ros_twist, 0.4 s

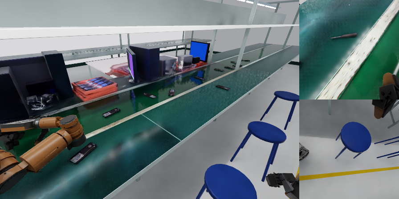R 445 -555 29, 56 -1 -83, 2 100 0, 150, tips -94 -46 167, -184 -207 116, -161 -231 111, -38 -91 42, -19 -109 35. L 636 645 48, -19 2 -98, -49 86 12, 78, tips -95 69 153, -124 149 149, -97 168 152, -37 91 43, -18 109 35. Base. Camera 86 0 600, 89 0 -47, 0 -100 -1

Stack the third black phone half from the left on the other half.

right_twist: {linear: {x: 0.000, y: 0.000, z: 0.000}, angular: {x: 0.00, y: 0.00, z: 0.00}}
right_gripper: {position: 0.150}
right_thumb: {thumb_x: 0.000, thumb_y: 0.000, thumb_z: 0.000}
right_index: {index_x: 0.000, index_y: 0.000, index_z: 0.000}
right_middle: {middle_x: 0.000, middle_y: 0.000, middle_z: 0.000}
right_ring: {ring_x: 0.000, ring_y: 0.000, ring_z: 0.000}
right_little: {little_x: 0.000, little_y: 0.000, little_z: 0.000}
left_twist: {linear: {x: -0.126, y: 0.299, z: 0.016}, angular: {x: -0.08, y: -0.12, z: 1.05}}
left_gripper: {position: 0.077}
left_thumb: {thumb_x: -0.002, thumb_y: 0.001, thumb_z: 0.000}
left_index: {index_x: 0.000, index_y: 0.000, index_z: 0.000}
left_middle: {middle_x: 0.000, middle_y: 0.000, middle_z: 0.000}
left_ring: {ring_x: 0.000, ring_y: 0.000, ring_z: 0.000}
left_little: {little_x: 0.000, little_y: 0.000, little_z: 0.000}
cmd_vel: {linear: {x: 0.000, y: 0.000}, angular: {z: 0.003}}
